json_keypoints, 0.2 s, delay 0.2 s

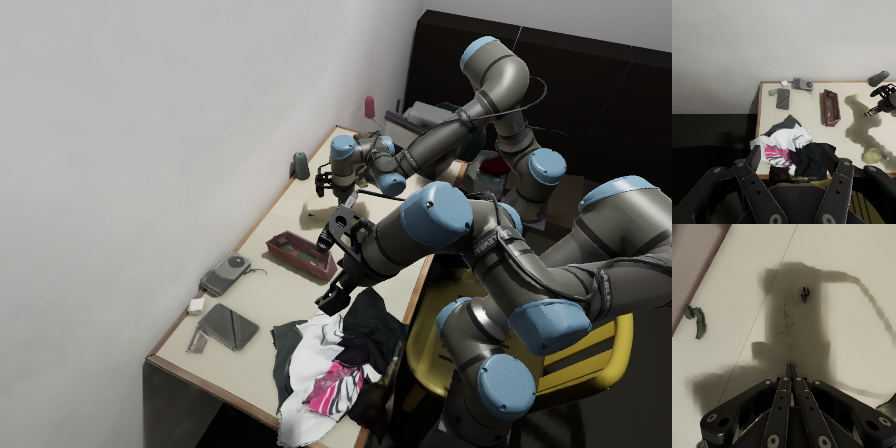R 582 -59 27, 0 0 -100, 47 -88 0, 2. L 378 445 441, 51 0 -86, 1 -100 0, 87. Camera 208 775 1050, 28 -58 -76, -90 -43 0
{"right": {"points": [581.6, -58.5, 146.8, 576.7, -49.4, 26.8, 586.9, -68.6, 26.9]}, "left": {"points": [317.6, 444.3, 544.1, 378.8, 391.2, 440.6, 377.9, 498.5, 440.6]}}

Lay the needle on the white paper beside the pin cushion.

{"right": {"points": [581.0, -58.8, 148.9, 576.6, -50.1, 28.9, 586.1, -67.9, 28.9]}}
